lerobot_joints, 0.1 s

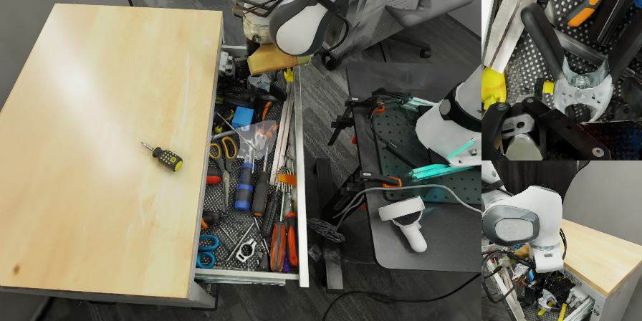R joints -10 17 -4 -139 3 156 51, 473 -117 -86, -1 -1 -100, 92 39 -2, 76. Camera 483 448 559, 3 -45 -89, -100 -8 1
{"j1.pos": -9.8, "j2.pos": 17.3, "j3.pos": -3.6, "j4.pos": -138.9, "j5.pos": 2.7, "j6.pos": 156.4, "j7.pos": 51.4, "grip.pos": 90}

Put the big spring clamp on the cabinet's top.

{"j1.pos": -10.8, "j2.pos": 18.4, "j3.pos": -2.5, "j4.pos": -138.8, "j5.pos": 4.6, "j6.pos": 157.5, "j7.pos": 49.9, "grip.pos": 91}
